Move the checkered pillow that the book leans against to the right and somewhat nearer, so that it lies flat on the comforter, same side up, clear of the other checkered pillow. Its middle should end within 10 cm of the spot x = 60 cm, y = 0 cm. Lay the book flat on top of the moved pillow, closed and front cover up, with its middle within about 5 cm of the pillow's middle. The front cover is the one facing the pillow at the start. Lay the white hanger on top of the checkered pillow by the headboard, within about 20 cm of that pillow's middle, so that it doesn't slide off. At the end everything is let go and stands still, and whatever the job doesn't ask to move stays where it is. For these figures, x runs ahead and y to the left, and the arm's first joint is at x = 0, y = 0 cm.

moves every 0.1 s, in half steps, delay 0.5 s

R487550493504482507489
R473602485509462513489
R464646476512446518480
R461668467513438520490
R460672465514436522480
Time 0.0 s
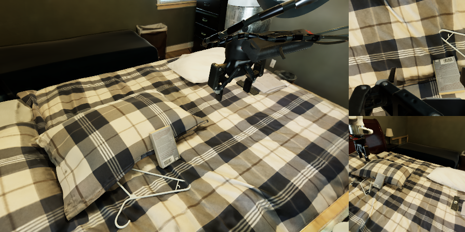C542 R544571345506600498407505463088e625477266

R459668468515434524490
R458666468513434525480
R457666471513434525490
R456668474514436522480
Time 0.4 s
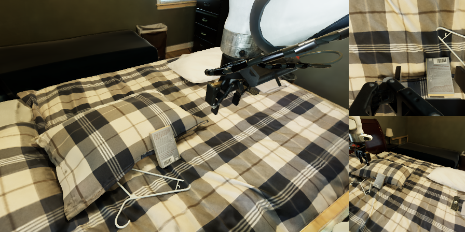C542 R539587344498600504417501444066e623477268

R454670478514436522490
R449674482512444518485
R444676490511452517494
R438676504507468512495
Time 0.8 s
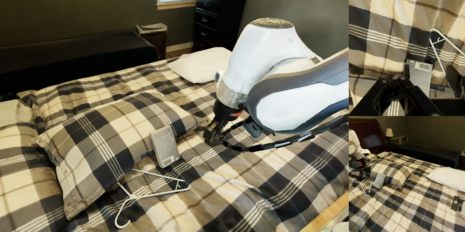C542 R533612339483598510440498420045e615479278

R431676515502480508500
R431654524501490506500
R436634528502494504500
R452590524504496503500
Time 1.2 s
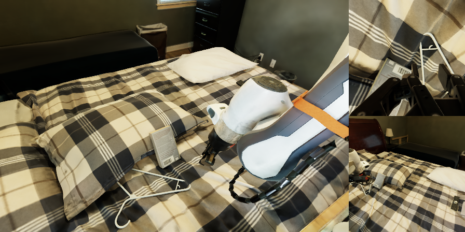C542 R528633335472596510464500407031e602485294

R466550521504496503500
R477520517505496502500
R486502517505494502500
R490496515505494502500
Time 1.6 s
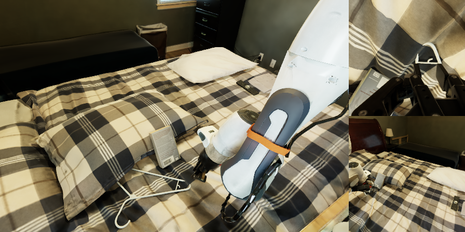C542 R521659334468594508472499404028e587503314

R492496511504496500500
R496498509
R497500504
R498500501
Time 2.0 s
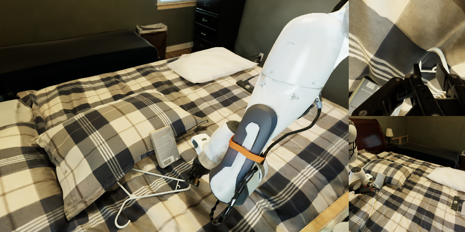C542 R518666335467594508472498404028e582512319

hold
hold
hold
hold
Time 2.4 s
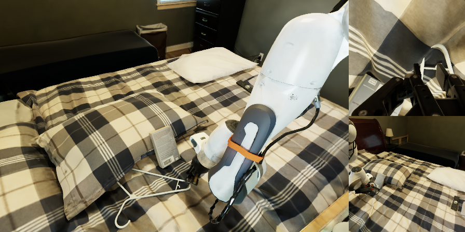C542 R517665337467594509474500404028e581512318

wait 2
R492516502
R484534504
R478548505
R473560505
R478560505
R482554505
R487546505
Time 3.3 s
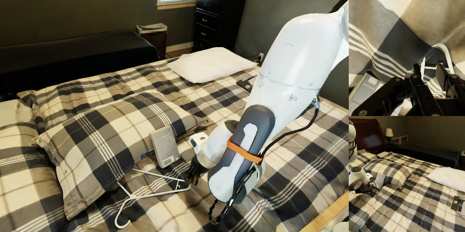C542 R516666337467594509474501403028e580513318

R489540506
R490528503501500502472
R492518502501500502472
R494512501501500502474
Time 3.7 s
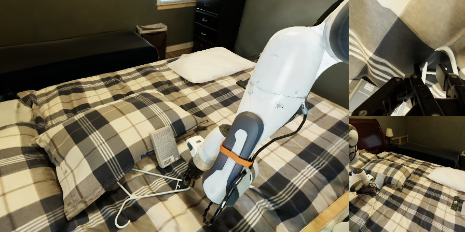C542 R514673338468594509474500403028e577518320

R496508500501500502485
R496508500501500502492
R497508499501500502492
R497508499501500502493
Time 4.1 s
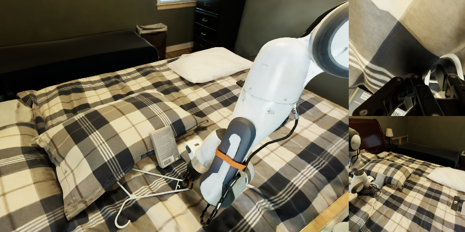C542 R513676338468594509474500403016e575522321

R497508499
R497506499
R499506498
R499506498
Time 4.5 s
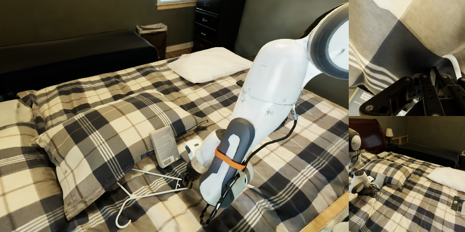C542 R513677338468594509474500403008e575523321

R499506498
R499506498
R499506498
R499506498
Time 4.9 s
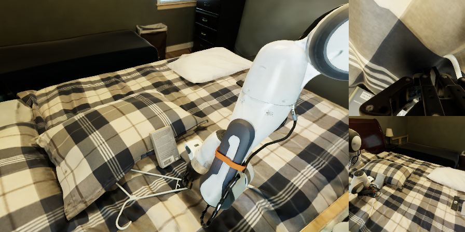C542 R512677338467594509474501403008e575523321

R499506498
R499506498
R499506498
R499506498
R512496484498486501493
R524486469498474501493
R538480457497462499493
R553474446496456497493
R564466438495452496493
R568460433495448496493
R559438424495450498493
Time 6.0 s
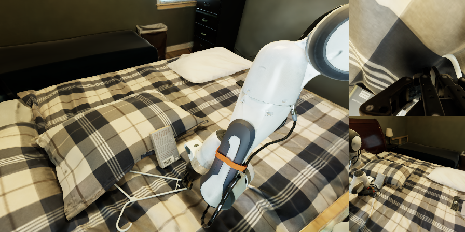C542 R512677338466594508479501402008e576523322

R547418419495454498493
R509382420494470506493
R478354423494484510493
R452340426494496515493
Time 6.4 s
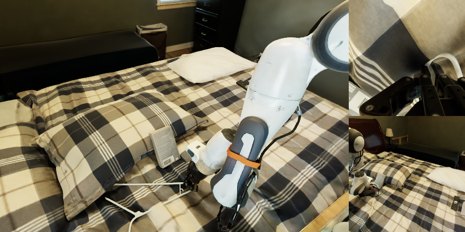C542 R516675333464593502502502400008e581521326

R442340427493504513493
R424364432492512511493
R409388438492518507493
R388426450491526505493
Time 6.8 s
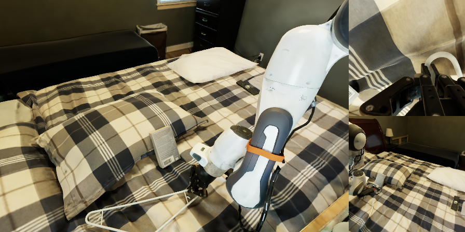C542 R515665322460591493519500402008e588514326

R365452458492530502493
R346474464489532501493
R336490471489534501493
R331500479489534501493
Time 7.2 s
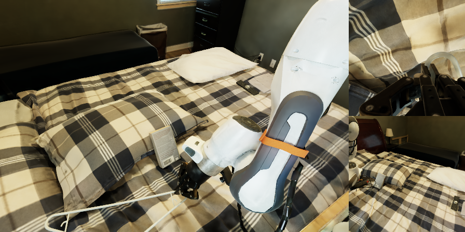C542 R501645312450586491517499401008e591505319

R328508482488534502493
R325512484488534502493
R322512483488534502493
R320510484486536503493
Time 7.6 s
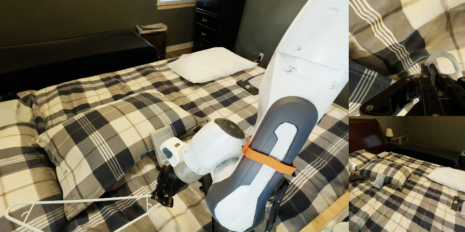C542 R480639305446584495504496400008e581505309

R317508482487536505493
R314506481487536505493
R311506480487536505493
R317514482488534507493
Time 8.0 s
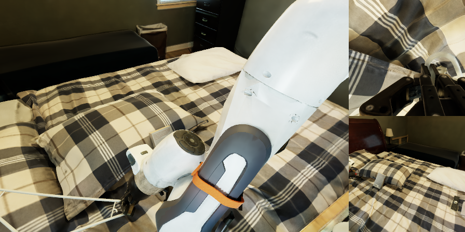C542 R456640302445583500489493401008e567513296

R322520483488530507493
R351540490489524506493
R378556498489520506493
R410564506492514507493
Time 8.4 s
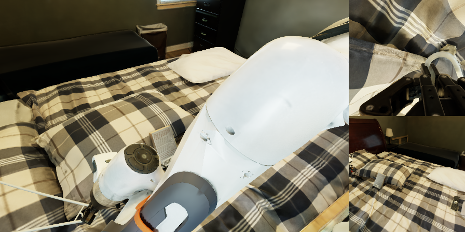C542 R432641299444583505474488404008e555526281

R432566510493510504493
R447562511493508504493
R451556511493506504493
R463532511493506504493
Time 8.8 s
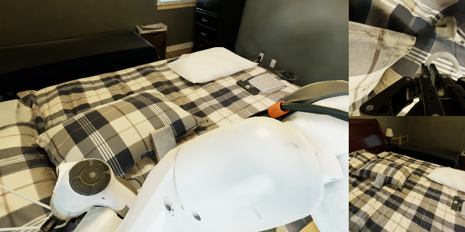C542 R411645296443582509464485408008e548545272

R472512515493506504493
R482498517495506503493
R488492516494506501493
R493490517495508498493
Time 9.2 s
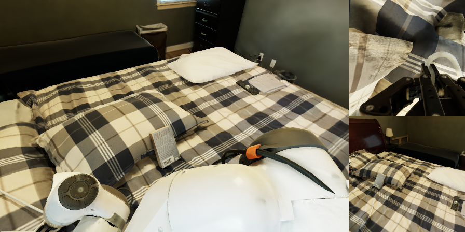C542 R404656295443582509463485408007e547564272

R498490517494508497493
R501492518495506498493
R501496515497504499493
R502500508
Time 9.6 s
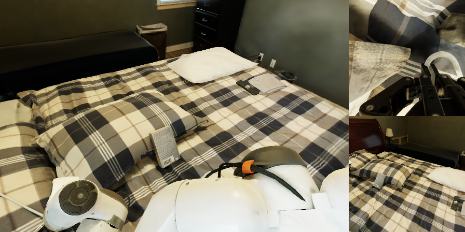C542 R401659295441580509464484408007e549576275

hold
R500500496
R499500494
R499500494
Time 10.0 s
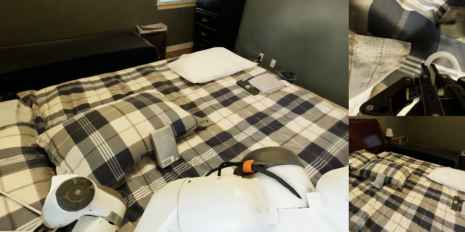C542 R401658297442581509461482410007e549578276

R499500494
R500500496
hold
hold
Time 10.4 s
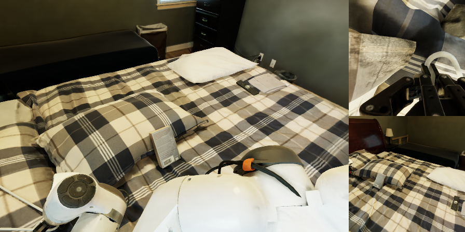C542 R401658298442581509461482410007e549578276

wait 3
R500500500500500500517
R500500500500500500517
R500500500500500500517
R500500500500500500507
hold
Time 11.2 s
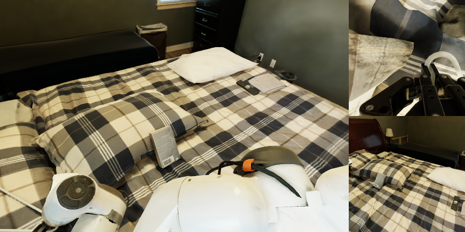C542 R401658297442581509461482410007e549578276

hold
hold
hold
hold
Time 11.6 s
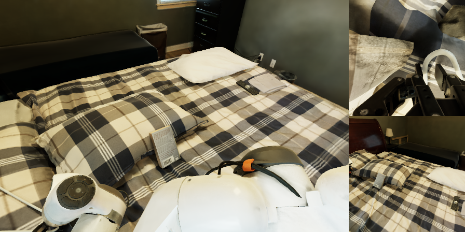C542 R401658297442581509461482410025e549577276

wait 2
R513468502
R525438504
R550412521496510497500e483300468
R576394531493516492500
R611402558485536485506
R651434584477552478506
R683466610474566473509
R694476624471574472500
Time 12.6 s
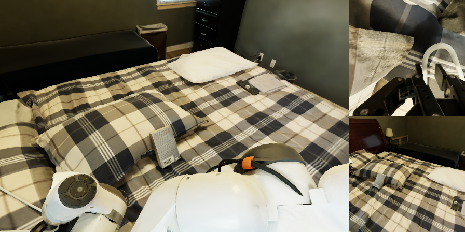C542 R400653299439579510460480411025e548569275

R686460626471578477507
R675442619471578480500
R669436613470578482507
R664440608469580485500
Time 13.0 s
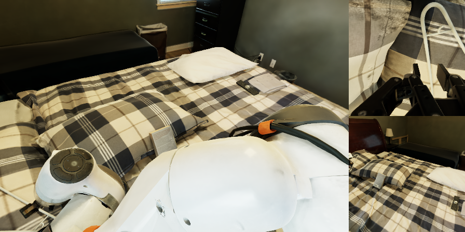C542 R408637308443581514444474421031e548546273

R662450608467580486505
R658458610468582488500e543420515
R654468610468582488500e537434525
R649474610466582489500
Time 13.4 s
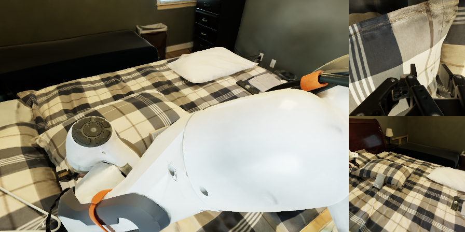C542 R429632328459588522417473451038e552530271

R648482613468580488500
R645488615469580490500
R639494613469580490500
R634500611468582492500
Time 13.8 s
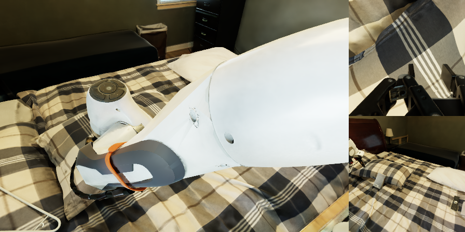C542 R449626346474594523404475490043e556520273

R623502599466580496500
R610502593464580501500
R592508568459574513505
R576512547455572522505e535484577
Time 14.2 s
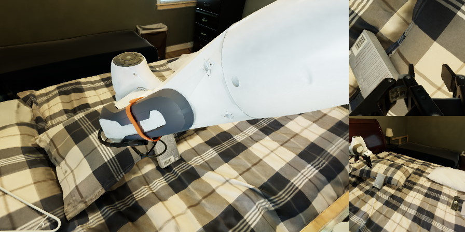C542 R470625364489598517406484531043e559517280

R562516521452566533507e546472571
R553516501450564541500
R548510480449560548505
R547502470450558550500
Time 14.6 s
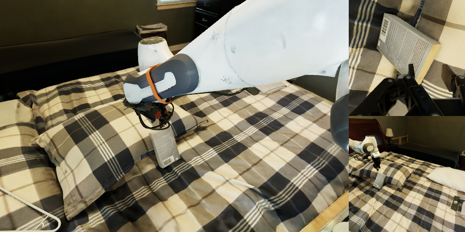C542 R489626379496600504425494566044e561516290

R544498460450554555505
R542496456452552558500
R543494458455552559505
R544496460457552558500
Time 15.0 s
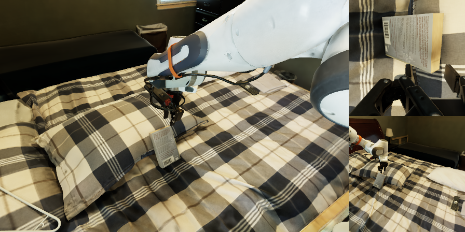C542 R499632384479597486451502587051e566515300

R543498463457552558505
R544502467458552557500
R542512472458554557505
R540524478460554556500e553516567
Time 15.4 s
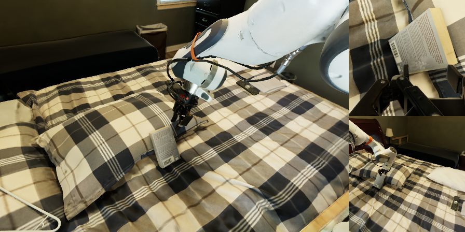C542 R504636380451583474474515596057e573512308

R531548490465550549500e536544574
R522572502473544542500
R505586513483530527500
R491592521493518515500
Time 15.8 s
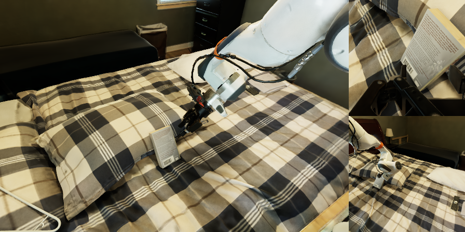C542 R510639375425560473492533594062e580512316

R479590528499510507500
R472588536503508505500
R480562534505508504500
R491542530505508504500
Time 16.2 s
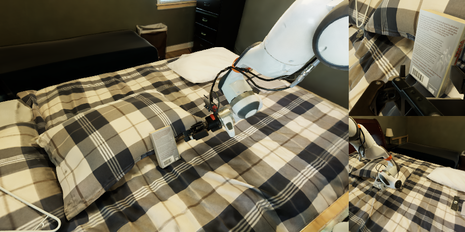C542 R513647372409538481502549587065e583518325

R501522527504508503500
R505508527504508503500
R506500524504508503500
R509500520504508503500
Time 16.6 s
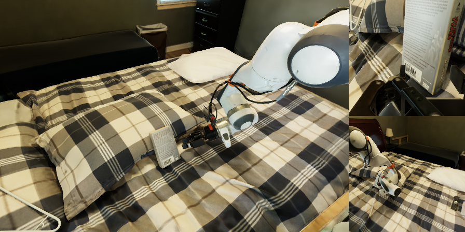C542 R510659373408535482503551586065e581528330

R509502516504506503500
R508504510
R504504503
hold
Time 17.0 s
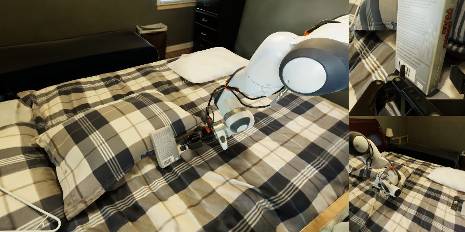C542 R509662374408535482503551586065e580532331

R498500496
R498498496
hold
hold
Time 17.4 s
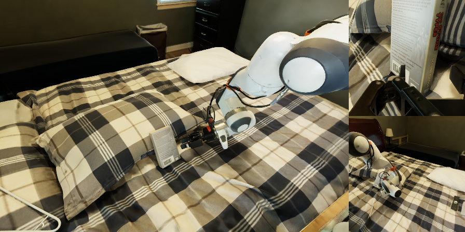C542 R510662377407535485505549587065e581533332

hold
R469508494
R438518491497500499500
R418526488
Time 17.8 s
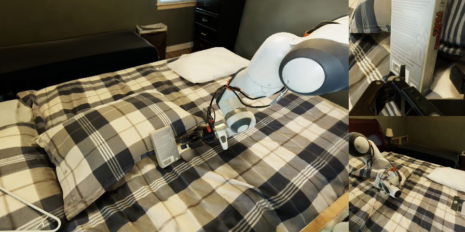C542 R510662376407534485504549587065e581533332

R410534490
R420532491
R435528494
R458518498497502495500
R475508500497502495500
R494494494496502493500
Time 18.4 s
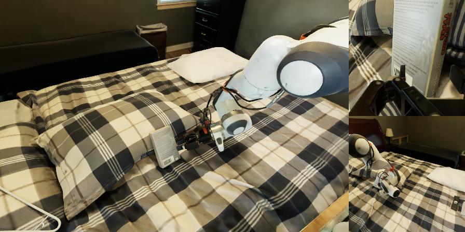C542 R502664374407532485503550587065e579535331

R506484485496502493500
R517470468496502493500
R526454452496502493500
R527444442497502495484
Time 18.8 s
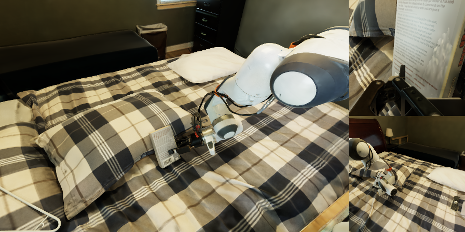C542 R495666372406532485503549587065e576538330

R527438437500502496484e520410473
R521450452500502496472e518428479
R516462466500500496482
R512478484502500495460
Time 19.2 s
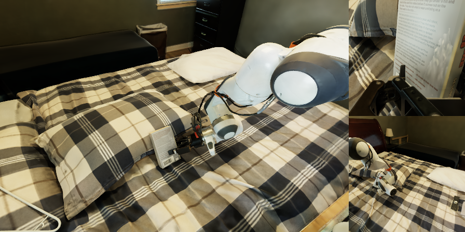C542 R496665370407532485503550586065e576536329

R511488496502500495460
R510494497502500495469
R510494497502500495471
R510494497502500495471
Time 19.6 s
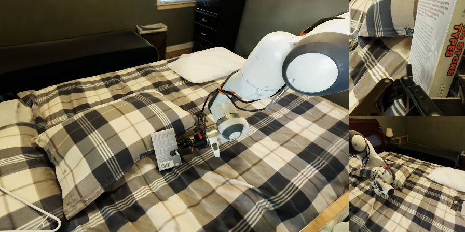C542 R498659364407533485504551586042e577529327

R510494497502500495471
R510494497
R509494500
R509496500
